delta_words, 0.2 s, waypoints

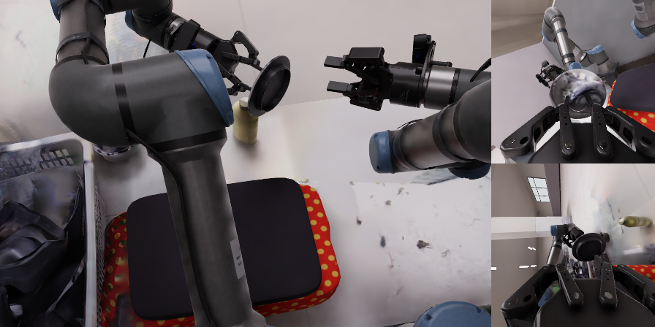R 155 777 649, -92 21 34, 19 98 -8, 60. L 26 843 686, 82 3 -57, -47 60 -65, 38. Camera 1213, 0 86 51, 100 0 0

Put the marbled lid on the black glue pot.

R right 2 up 1 near 1 tipaway 0 open 1 L left 3 up 2 tipaway 3 close 38
